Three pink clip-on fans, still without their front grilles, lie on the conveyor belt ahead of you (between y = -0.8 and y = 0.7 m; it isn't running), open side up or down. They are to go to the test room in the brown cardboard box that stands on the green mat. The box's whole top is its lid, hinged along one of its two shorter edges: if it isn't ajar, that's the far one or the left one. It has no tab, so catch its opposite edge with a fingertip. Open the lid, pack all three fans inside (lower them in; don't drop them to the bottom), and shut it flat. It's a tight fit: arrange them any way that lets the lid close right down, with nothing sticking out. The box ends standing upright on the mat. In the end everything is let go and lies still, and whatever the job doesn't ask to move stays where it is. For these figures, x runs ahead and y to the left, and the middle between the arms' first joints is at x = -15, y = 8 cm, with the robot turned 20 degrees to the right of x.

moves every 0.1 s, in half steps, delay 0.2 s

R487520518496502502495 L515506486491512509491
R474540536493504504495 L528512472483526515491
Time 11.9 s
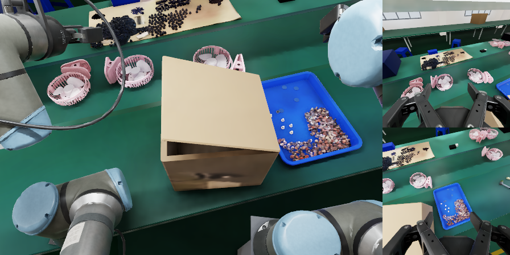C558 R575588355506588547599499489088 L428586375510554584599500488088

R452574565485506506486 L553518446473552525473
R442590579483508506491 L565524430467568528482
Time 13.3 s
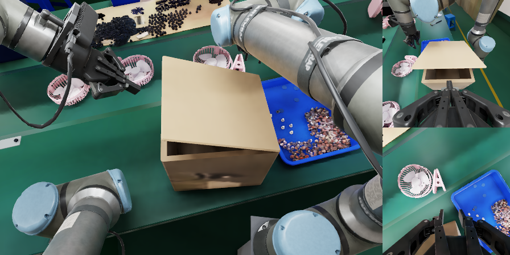C558 R540644404502599513595503468037 L462599337565576503505500400000

R447580572483508502491
R462566549489506501500
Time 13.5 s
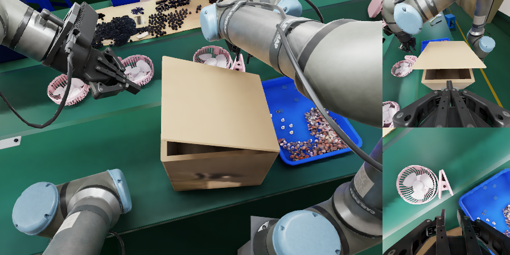C558 R533653413501600506594502465029 L462599337565576503505500400000

R483534520
R494516510
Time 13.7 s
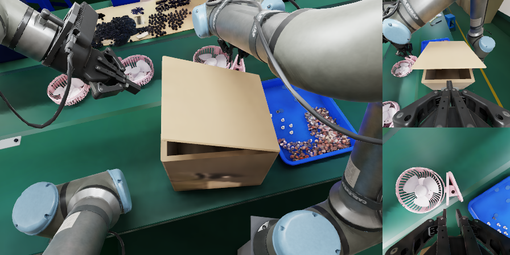C558 R529660419500600501593500463025 L462599337565576503505500400000

hold
hold
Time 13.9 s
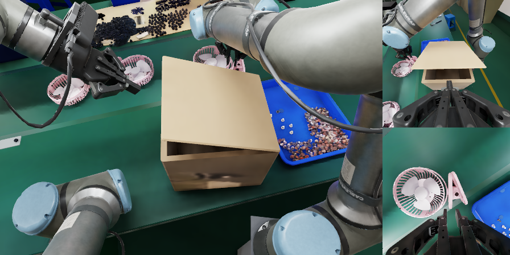C558 R527663421500600500593500462024 L462599337565576503505500400000

hold
R503524501
R505550502
R504556500
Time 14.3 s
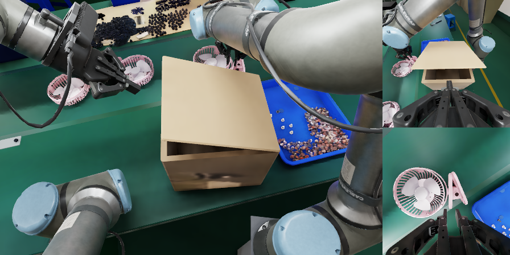C558 R527663421500600500593500462024 L462599337565576503505500400000

R503542501
R502530499
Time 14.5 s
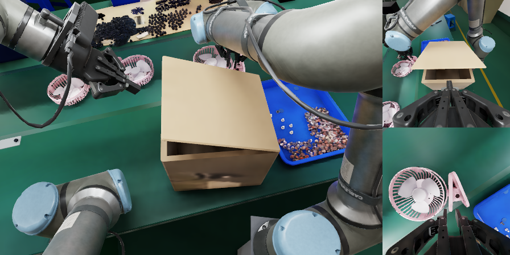C558 R528668421500600500593500462024 L462599337565576503505500400000

R502528499
R501528497498498501495
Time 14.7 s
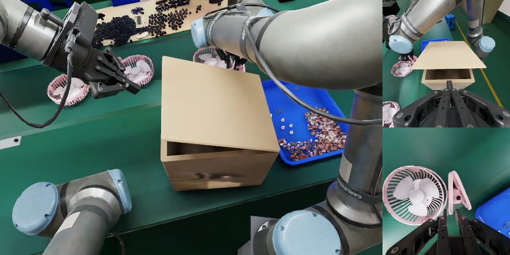C558 R528671422500600500593500462024 L462599337565576503505500400000

R501526497498498501495
R501520497500500500492
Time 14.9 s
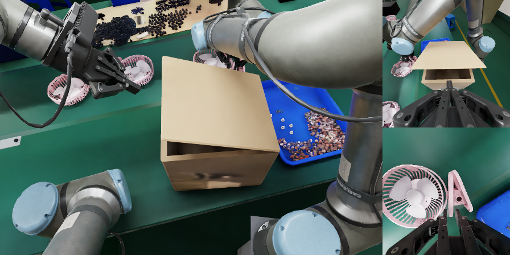C558 R528674422500600500593500462023 L462599337565576503505500400000

R502510499
R502504499499500498482
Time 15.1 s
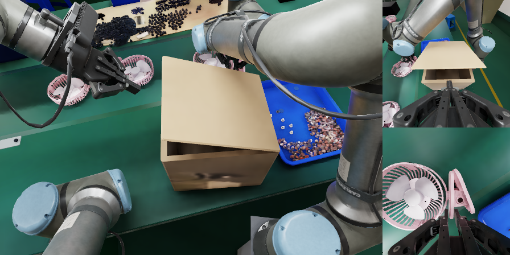C558 R528676422500600500593500463019 L462599337565576503505500400000

R500502500499500498485
R500502500499500498487
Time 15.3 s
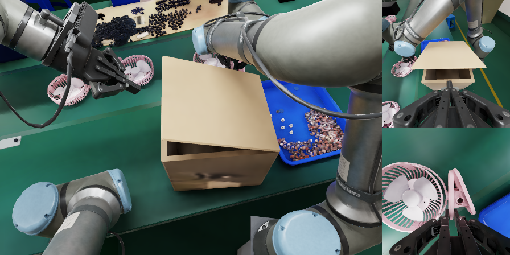C558 R528676422500600500593500462015 L462599337565576503505500400000

R500502500500500500492
R499500498500500500492
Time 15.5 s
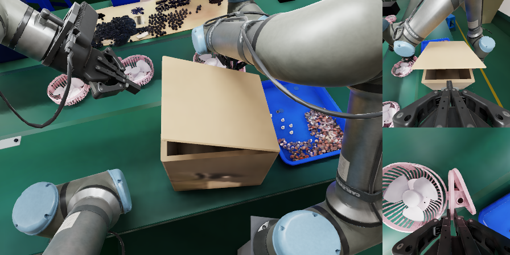C558 R528676422500600500593500462009 L462599337565576503505500400000

R499500498500500500492
hold
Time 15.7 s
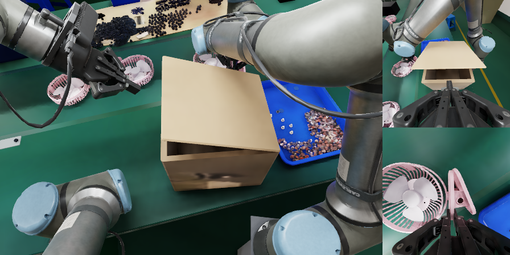C558 R528676422500600500593500462009 L462599337565576503505500400000

hold
hold
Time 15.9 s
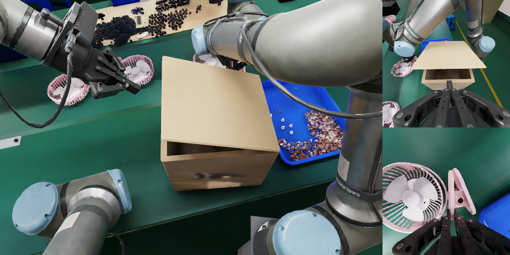C558 R528677421500600500593500462009 L462599337565576503505500400000

R500470500
R500440500
R505414497 L519520502
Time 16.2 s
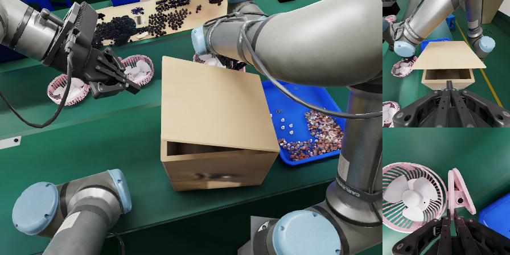C558 R528676421500600500593500462009 L462599337565576503505500400000

R510412493501502502492 L537542501
R541416466503512501492 L555560501
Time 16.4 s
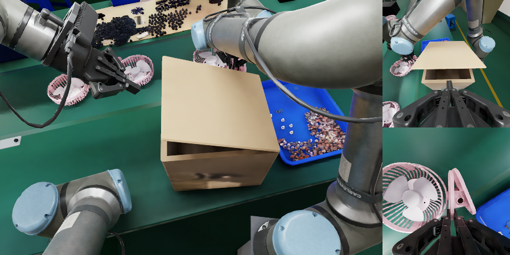C558 R528671421501600499593499462009 L463599337565576503505500400000

R567418443504520503492 L556562500
R595424418504526503492 L552528500500498496500
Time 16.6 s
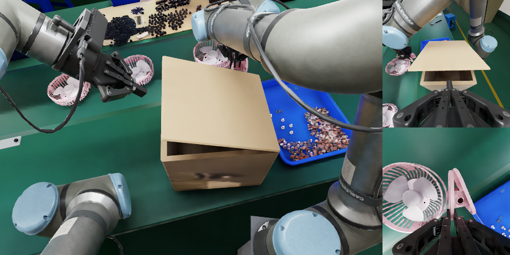C558 R529663420500600500592500461009 L466603337565576503505500400000

R601428412504526503492 L543494500499498494500
R603428407504528503492 L551438503500498487500
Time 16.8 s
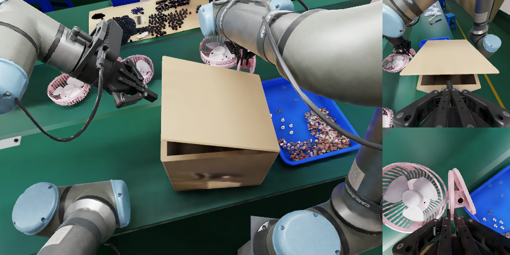C558 R536656414500600501589501455009 L471608337565576503505500400000

R604426409504530503492 L565406505502500481500
R603420411502530504492 L579386505502500481500
